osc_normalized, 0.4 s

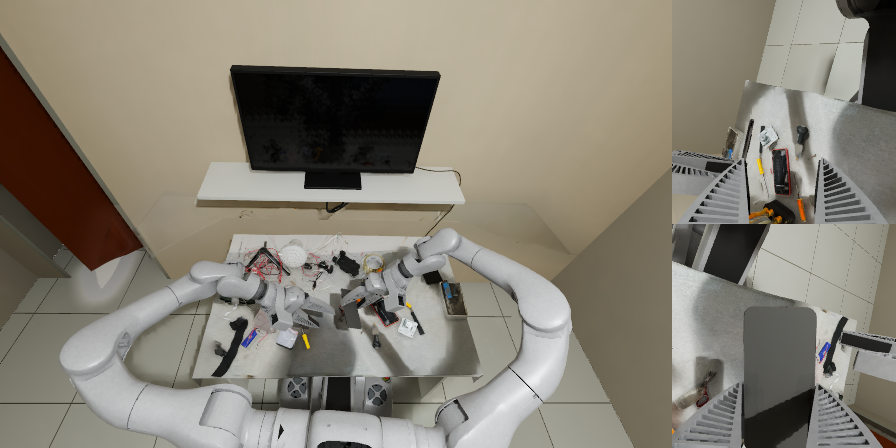R 419 -15 283, -10 60 -80, -22 77 60, 63. L 355 76 296, 6 -74 -68, -32 63 -71, 67. Camera -78 30 1247, 66 3 -75, 8 -100 3

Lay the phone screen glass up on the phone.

[0.012, -0.031, 0.026, -0.322, -0.172, 0.075, 0.13, 0.010, 0.024, 0.029, 0.370, 0.079, -0.008, 0.32]
